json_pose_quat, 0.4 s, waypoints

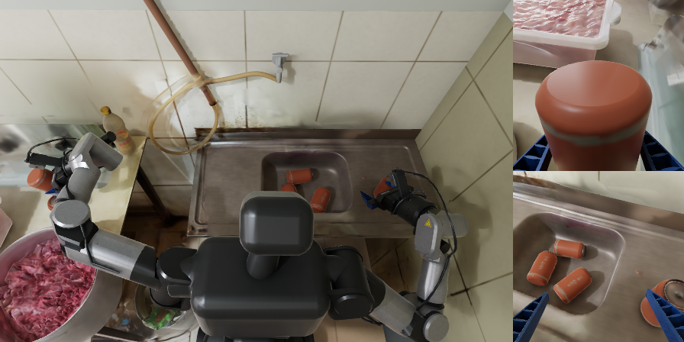R 339 -415 346, 76 29 -58, 38 -93 3, 101. L 336 721 382, -9 84 -53, 99 15 7, 71. Camera -190 9 1264, 55 0 -84, 0 -100 0
{"right": {"position": [0.339, -0.415, 0.346], "rotation": [0.077, -0.871, -0.177, -0.453], "gripper": 0.101}, "left": {"position": [0.336, 0.721, 0.382], "rotation": [0.348, -0.556, -0.675, -0.339], "gripper": 0.071}}

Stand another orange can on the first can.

{"left": {"position": [0.325, 0.765, 0.347], "rotation": [0.491, -0.492, -0.587, -0.414], "gripper": 0.050}}
